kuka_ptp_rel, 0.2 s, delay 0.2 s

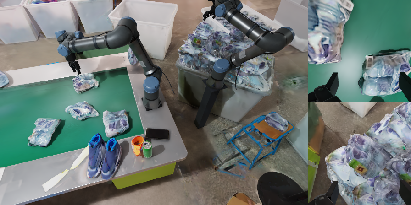R joints -71 -54 -113 -76 81 15, 375 -360 418, 47 0 -88, 2 -100 1, 87. L joints -30 -115 -78 -88 106 122, 350 805 194, -34 -4 -94, -84 -43 33, 87. Camera -853 612 1112, 59 -23 -77, -36 -93 0

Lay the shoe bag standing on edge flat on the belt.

R: GRIP(87.6)
L: PTP_REL {A1 -6.94, A2 2.47, A3 -3.50, A4 2.92, A5 -2.38, A6 -11.25}
L: GRIP(87.2)
